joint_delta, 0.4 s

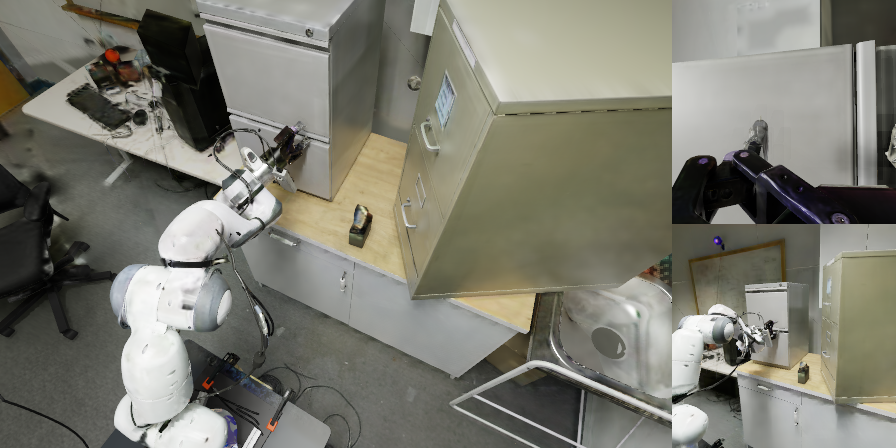R joints 11 22 10 -98 -140 119 59, 817 157 367, 91 -29 30, 33 6 -94, 82. Camera 108 -355 1104, 50 28 -82, 50 -87 0

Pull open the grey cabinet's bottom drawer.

R500504497514503512478499
